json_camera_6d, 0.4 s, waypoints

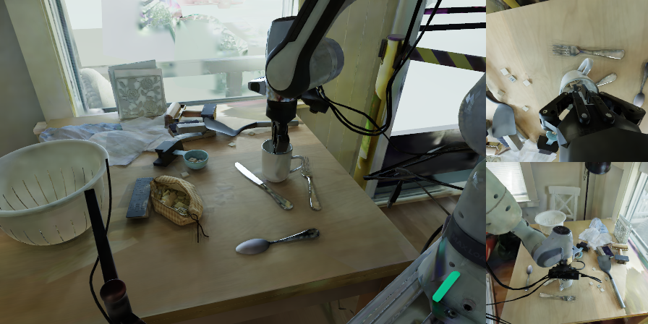R 95 -18 919, 0 84 54, 7 54 -84, 17. Camera 558, 0 -84 -54
{"arm": {"position": [0.095, -0.018, 0.919], "rotation": [0.997, -0.039, 0.061, 0.072, 0.538, -0.840], "gripper": 0.017}}

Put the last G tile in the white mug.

{"arm": {"position": [0.094, -0.019, 0.922], "rotation": [0.997, -0.041, 0.067, 0.078, 0.538, -0.840], "gripper": 0.000}}
